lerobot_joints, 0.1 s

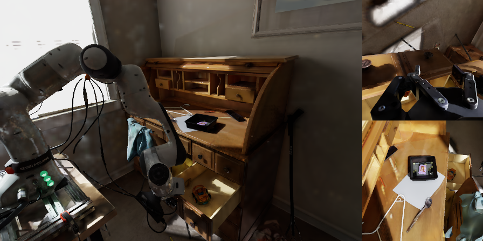R joints -25 60 -22 -114 88 130 -118, 371 -293 176, 36 38 -85, -5 92 39, 65. Camera -43 -804 847, 69 62 -38, 65 -76 -6
{"j1.pos": -24.7, "j2.pos": 59.6, "j3.pos": -21.7, "j4.pos": -114.2, "j5.pos": 88.1, "j6.pos": 130.4, "j7.pos": -117.7, "grip.pos": 76}

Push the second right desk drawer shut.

{"j1.pos": -29.0, "j2.pos": 69.3, "j3.pos": -19.3, "j4.pos": -102.2, "j5.pos": 89.7, "j6.pos": 128.2, "j7.pos": -108.8, "grip.pos": 76}
